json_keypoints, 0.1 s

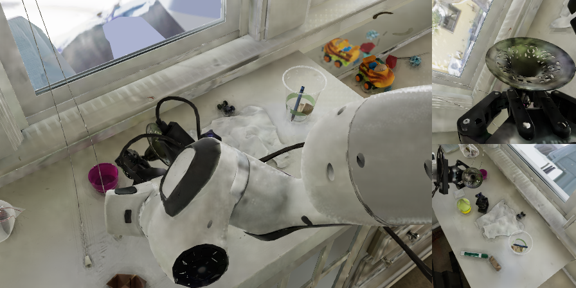R 544 279 100, 91 1 -43, -36 -51 -78, 24. Camera -6 360 744, 62 -26 -74, -39 -92 0
{"arm": {"points": [435.6, 277.9, 150.9, 552.2, 290.4, 117.1, 536.2, 267.6, 82.6]}}

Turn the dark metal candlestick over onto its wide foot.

{"arm": {"points": [431.9, 273.1, 151.6, 544.8, 273.3, 109.8, 536.3, 272.2, 91.6]}}
